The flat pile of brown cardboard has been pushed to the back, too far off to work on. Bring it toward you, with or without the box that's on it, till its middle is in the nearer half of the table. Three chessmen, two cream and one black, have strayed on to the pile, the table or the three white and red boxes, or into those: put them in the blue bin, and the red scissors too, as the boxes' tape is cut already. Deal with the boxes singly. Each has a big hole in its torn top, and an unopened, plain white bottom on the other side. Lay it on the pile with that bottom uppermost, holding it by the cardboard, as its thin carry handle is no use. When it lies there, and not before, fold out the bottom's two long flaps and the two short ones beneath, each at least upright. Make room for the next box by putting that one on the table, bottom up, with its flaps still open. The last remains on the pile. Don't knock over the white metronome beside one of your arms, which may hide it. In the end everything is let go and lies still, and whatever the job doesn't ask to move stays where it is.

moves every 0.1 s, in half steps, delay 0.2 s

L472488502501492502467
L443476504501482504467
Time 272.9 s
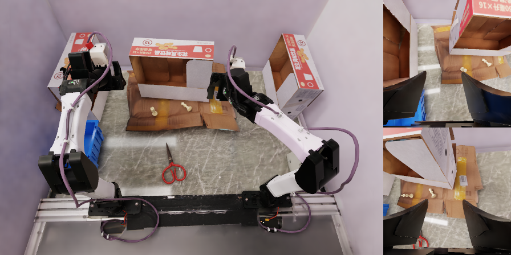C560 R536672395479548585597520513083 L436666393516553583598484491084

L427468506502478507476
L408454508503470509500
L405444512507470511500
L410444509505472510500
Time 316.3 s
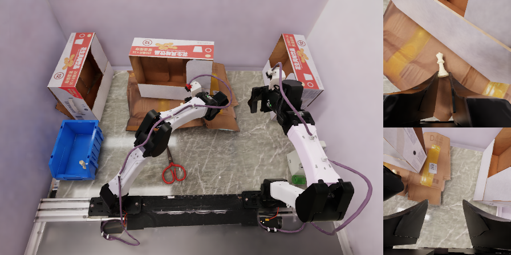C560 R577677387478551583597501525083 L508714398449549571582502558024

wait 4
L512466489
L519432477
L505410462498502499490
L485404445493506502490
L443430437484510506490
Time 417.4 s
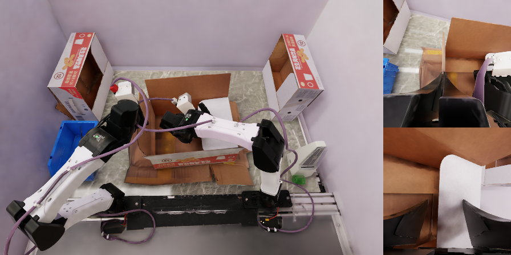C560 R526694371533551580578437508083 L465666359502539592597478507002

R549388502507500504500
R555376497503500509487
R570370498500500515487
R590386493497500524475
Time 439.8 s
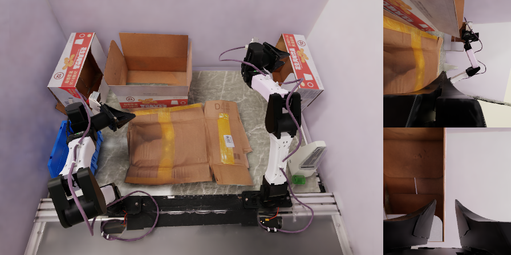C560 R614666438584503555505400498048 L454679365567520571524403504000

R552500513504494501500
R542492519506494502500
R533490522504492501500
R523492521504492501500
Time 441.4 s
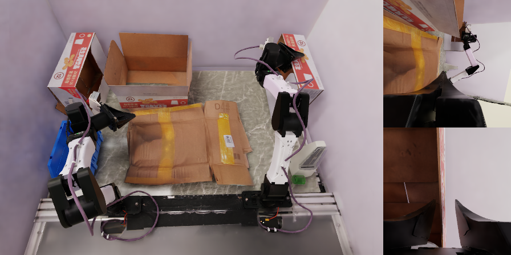C560 R630667440584503554506400496043 L454679365567520571524403504000

R499500516500494500493
R500496513
R501496511
R500496506
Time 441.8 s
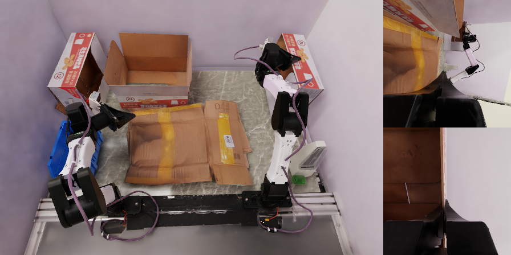C560 R630668441584503555507400496003 L454679365567520571524403504000

R501496504
R499496502
R499496502
R498496499
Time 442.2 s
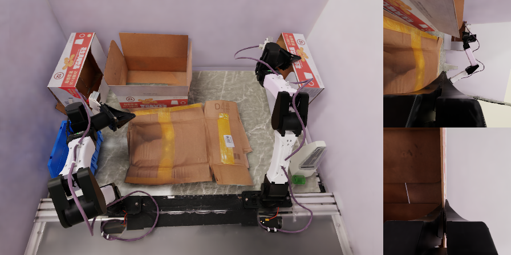C560 R630668442583504556507400496003 L454679365567520571524403504000

R498496499
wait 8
R498464499
R498430499
R492402491500496500498
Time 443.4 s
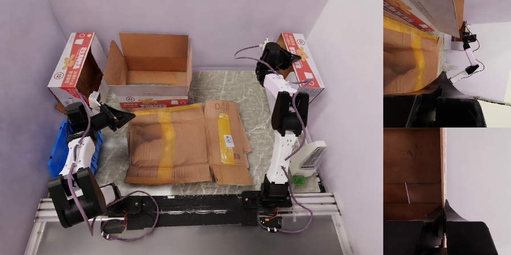C560 R631668443583504556507400497003 L454679365567520571524403504000

R485386481502494499498
R464402458502488499498
R445406438502480499498
R429400423507476498498
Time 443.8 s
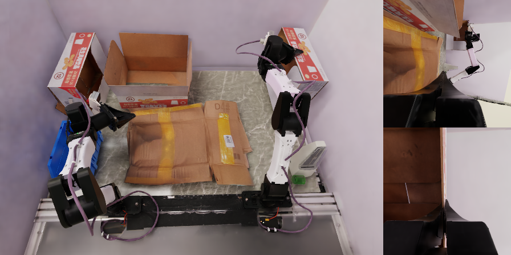C560 R630661445581506558507400500003 L454679365567520571524403504000

R441414432509480498498
R443422437511480499498
R445440438508478500498
R439454432504476499498
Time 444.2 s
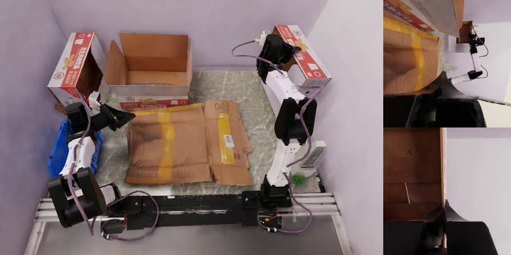C560 R621651437574506567507400501003 L454679365567520571524403504000

R448454443504480499498
R445442440509478498498
R446440436509478498498
R439446426506476500498
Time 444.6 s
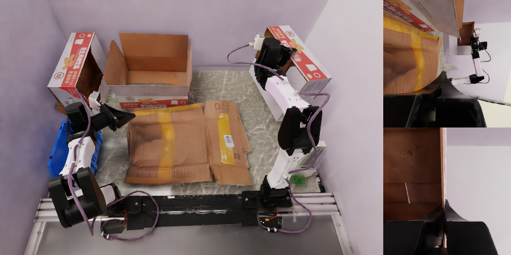C560 R612647431566507575507400503003 L454679365567520571524403504000

R452450438506480500498
R450448437508480500498
R448454435506478500498
R440462426502476499498
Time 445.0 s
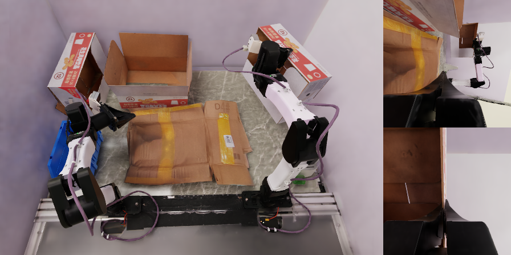C560 R603641424556506582507400502003 L454679365567520571524403504000

R451468440502480499498
R452464438504478499498
R455466435504478499498
R447472426502476499498
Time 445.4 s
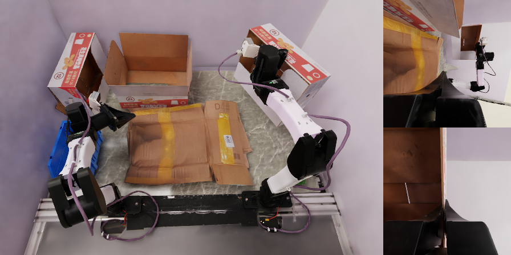C560 R594636416546505589507400503003 L454679365567520571524403504000

R455476439502480499498
R456472437504478499498
R457476435502478499498
R447482424501474498498
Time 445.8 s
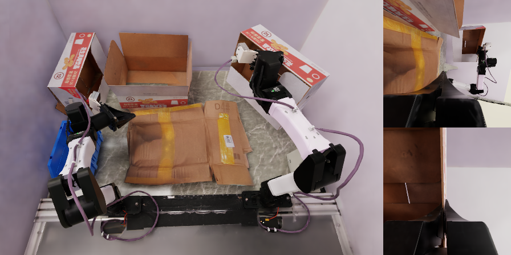C560 R586632408535505594506400503003 L454679365567520571524403504000

R458484438501480498498
R461482434502480499498
R463488433502480499498
R454496422501476498498
